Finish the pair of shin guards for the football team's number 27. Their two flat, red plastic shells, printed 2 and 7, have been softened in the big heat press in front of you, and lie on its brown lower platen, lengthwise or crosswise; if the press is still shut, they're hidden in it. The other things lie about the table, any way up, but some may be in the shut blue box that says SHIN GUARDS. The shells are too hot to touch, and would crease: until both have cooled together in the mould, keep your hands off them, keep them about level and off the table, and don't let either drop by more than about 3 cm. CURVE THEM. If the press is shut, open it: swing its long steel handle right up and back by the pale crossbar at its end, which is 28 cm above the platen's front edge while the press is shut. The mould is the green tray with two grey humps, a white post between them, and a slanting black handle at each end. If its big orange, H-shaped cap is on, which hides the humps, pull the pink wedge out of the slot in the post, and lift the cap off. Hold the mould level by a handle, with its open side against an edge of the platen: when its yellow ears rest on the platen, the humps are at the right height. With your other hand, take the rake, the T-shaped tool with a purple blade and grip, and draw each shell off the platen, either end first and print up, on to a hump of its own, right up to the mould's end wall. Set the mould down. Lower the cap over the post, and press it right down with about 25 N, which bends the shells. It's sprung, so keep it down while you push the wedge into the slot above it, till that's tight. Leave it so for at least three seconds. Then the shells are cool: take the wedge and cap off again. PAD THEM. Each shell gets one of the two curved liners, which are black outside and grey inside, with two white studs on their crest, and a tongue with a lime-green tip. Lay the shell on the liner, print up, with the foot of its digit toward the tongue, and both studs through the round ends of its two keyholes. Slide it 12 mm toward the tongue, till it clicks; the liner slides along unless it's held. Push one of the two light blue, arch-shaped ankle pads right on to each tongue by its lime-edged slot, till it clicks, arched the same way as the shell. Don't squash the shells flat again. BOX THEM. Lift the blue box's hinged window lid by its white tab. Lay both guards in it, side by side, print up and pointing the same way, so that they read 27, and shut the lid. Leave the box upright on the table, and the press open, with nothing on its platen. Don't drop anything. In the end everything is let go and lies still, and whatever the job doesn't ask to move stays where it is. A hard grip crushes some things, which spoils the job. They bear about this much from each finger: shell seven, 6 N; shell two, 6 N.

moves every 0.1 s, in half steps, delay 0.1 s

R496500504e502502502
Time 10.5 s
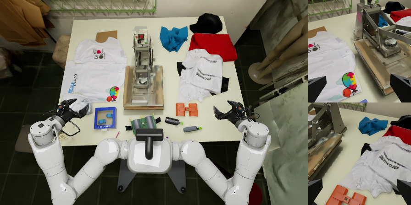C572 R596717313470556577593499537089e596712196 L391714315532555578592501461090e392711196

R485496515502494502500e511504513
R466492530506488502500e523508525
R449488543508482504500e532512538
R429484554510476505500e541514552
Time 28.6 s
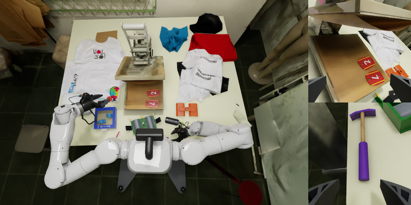C572 R533821274430570483501525597049e614707266 L422744333568550554573451453090e377713218

L604612496459514482500e471496581
L599616480455514485500e475492583
L590622463452514491500e479488585
L577624446450512499500e485486583
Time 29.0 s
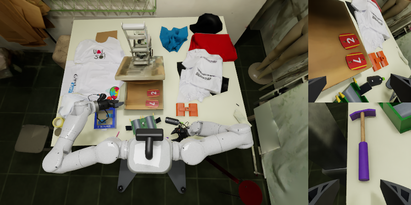C572 R533821274430570483501525597049e614707266 L441767329578555531563430466090e372712234

L562622429450512505500e490482580
L545616416451512509500e494480576
L525612407451510513500e498478572
L508606400453508517500e502478566
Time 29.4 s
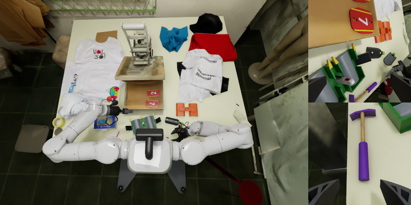C572 R533821274430570483501525597049e614707266 L451791314575566505566426487090e370708249

L492598395455508521500e505478560
L477578407461506522500e507474556
L466558424471506522500e507474548
L464548432475506521500e508480539
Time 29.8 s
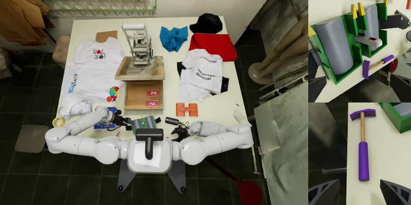C572 R533821274430570483501525597049e614707266 L447808294565574481576435505090e371704260

L467534446479504517500e506484530
L472524458483502513500e507488522
L481514473490502507500e503492512
L490506491e502496506
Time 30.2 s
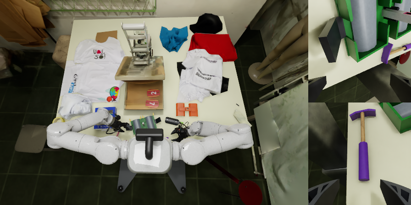C572 R533821274430570483501525597049e614707266 L442813285558577471581443511090e372702265

L496502498
hold
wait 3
L502502496e502496506
L507508490496496498500e508488529
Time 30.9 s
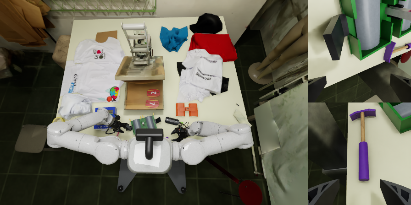C572 R533821274430570483501525597049e614707266 L442814285557577471582443511090e373700268

L511512485492492496500e521476559
L501518480488490497500e535468582
L489522481490492499500e547466595
L477524489494494502500e557470595
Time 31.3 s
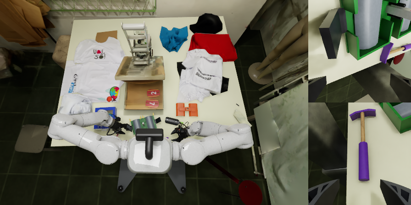C572 R533821274430570483501525597049e614707266 L444816283563573472578441520090e379696279

L468520496498496504500e559476585
L468516500502498506500e552482565
L476510501e536488540
L488504499e515496517
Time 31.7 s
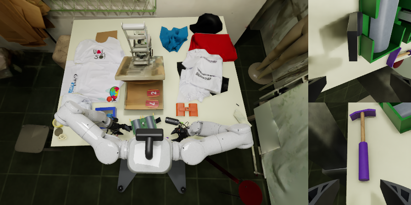C572 R533821274430570483501525597049e614707266 L439819283562574473579442522090e387692292

hold
hold
hold
hold
L496494502510512495460
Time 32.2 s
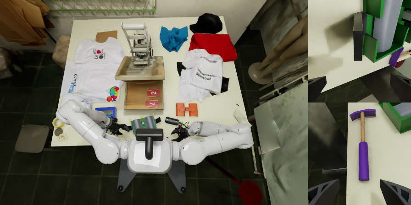C572 R533821274430570483501525597049e614707266 L438819283561574473579443522090e389691293

L492488504519522491460
L490484507521524489460
L492484508523524489472
L494490508543548482485
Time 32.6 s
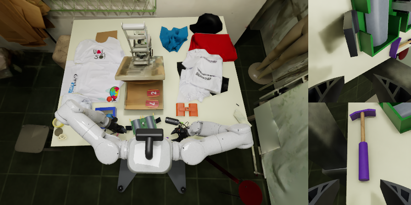C572 R533821274430570483501525597049e614707266 L436817283562574473576436500035e388690292

L500494504562572473495
L504496500566580470500
L504496500566580470500
L504498500566580470500
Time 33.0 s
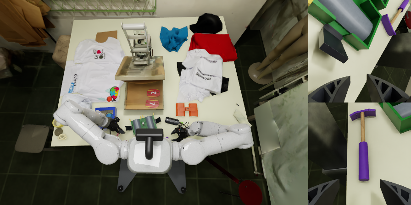C572 R533821274430570483501525597049e614707266 L436816283562574473542440432031e388689292

L502498500568580470500
L502498500568580470500
L502498498566580470500
L504498502564576472500
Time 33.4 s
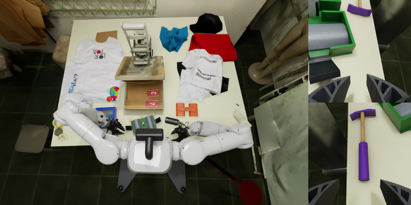C572 R533821274430570483501525597049e614707266 L435817283561574472479480404031e387689290

L506498504539544482500
L508496506541546478500
L506496504560570471500
L506496508572580466500
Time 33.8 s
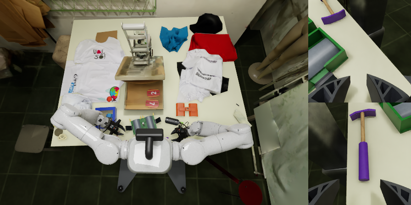C572 R533821274430570483501525597049e614707266 L435817282560574471441518422031e382691284

L507496510576584464500e449536413
L507496510578590462500e457540417
L510496509554562473500e473528444
L506496506531532484500e486516467
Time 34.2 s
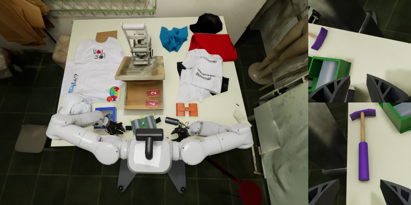C572 R533821274430570483501525597049e614707266 L436817283561574471421555473031e376695274

L504498504508506494500
L502498504
L502498504
L502498504
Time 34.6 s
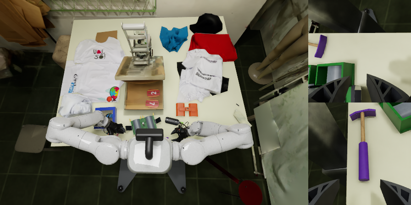C572 R533821274430570483501525597049e613707267 L436816283562574472421557477031e375697271

L502498504
hold
R490508499500500500480 L508508502
R482514499500500500480 L514518503
R478518499500500500488 L514524495
R476518499 L514524493
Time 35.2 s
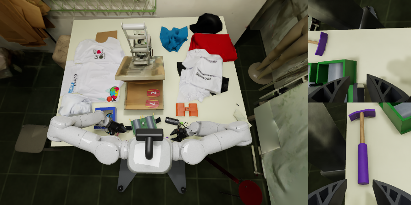C572 R530823275430570484501524597030e612709271 L438819284562574473422558477031e376699274

R476518499 L514524493
R476518499 L514524495
R478516499 L512522493
R480516497 L512522497
